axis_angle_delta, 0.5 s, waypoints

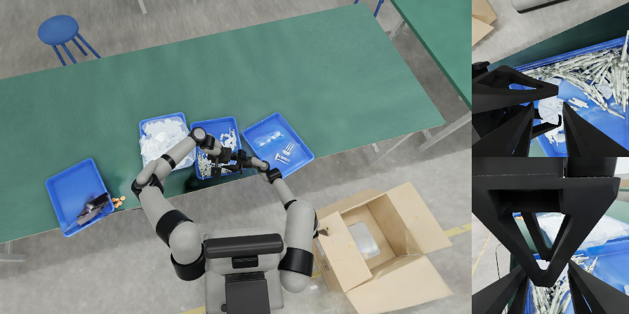R 425 55 112, 8 100 -4, 100 -8 0, 39. L 424 56 125, -4 -14 -99, 20 97 -14, 31. Camera -49 16 1284, 39 -2 -92, -7 -100 -1

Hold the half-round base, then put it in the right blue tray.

right position: -0.1 -0.1 0.0; rotation: 0.66 0.35 0.67 0.1; gripper: 0.0
left position: 1.1 1.4 1.0; rotation: -0.11 -0.17 0.98 7.3; gripper: 3.3
